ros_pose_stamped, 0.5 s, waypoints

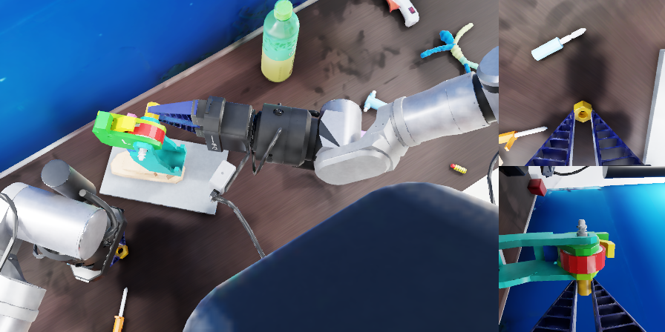R 458 -23 200, 60 80 0, 0 0 100, 20. L 348 151 19, 1 0 -100, 64 -76 1, 24. Camera 136 6 878, 25 -15 -96, -52 -85 0
right_pose: {position: {x: 0.4585, y: -0.0229, z: 0.1999}, orientation: {x: 0.225, y: 0.672, z: 0.669, w: 0.226}}
right_gripper: {position: 0.0199}
left_pose: {position: {x: 0.3484, y: 0.1507, z: 0.0189}, orientation: {x: 0.939, y: 0.343, z: 0.003, w: 0.003}}
left_gripper: {position: 0.0236}

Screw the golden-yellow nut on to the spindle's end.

right_pose: {position: {x: 0.4585, y: -0.0228, z: 0.1999}, orientation: {x: 0.225, y: 0.671, z: 0.669, w: 0.227}}
right_gripper: {position: 0.0000}
left_pose: {position: {x: 0.3185, y: 0.1464, z: 0.0517}, orientation: {x: 0.938, y: 0.343, z: -0.053, w: -0.008}}
left_gripper: {position: 0.0000}
